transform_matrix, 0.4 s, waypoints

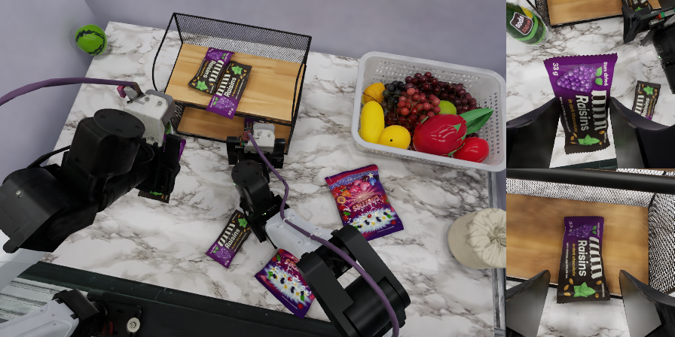R 458 30 58, 97 14 -20, 14 -99 0, 75. L 308 175 232, 69 -12 -71, -17 -99 0, 52. Camera 134 -29 779, 32 7 -94, 18 -98 -1
right matrix: 0.196 0.141 0.970 0.458 0.024 -0.990 0.139 0.030 0.980 -0.004 -0.197 0.058; gripper: 0.075
left matrix: 0.701 -0.172 0.692 0.308 -0.126 -0.985 -0.118 0.175 0.702 -0.005 -0.712 0.232; gripper: 0.052

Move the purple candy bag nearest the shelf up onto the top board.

right matrix: 0.199 0.150 0.968 0.464 0.037 -0.989 0.146 0.032 0.979 0.007 -0.202 0.026; gripper: 0.076
left matrix: 0.700 -0.172 0.693 0.308 -0.125 -0.985 -0.117 0.176 0.703 -0.005 -0.712 0.232; gripper: 0.020
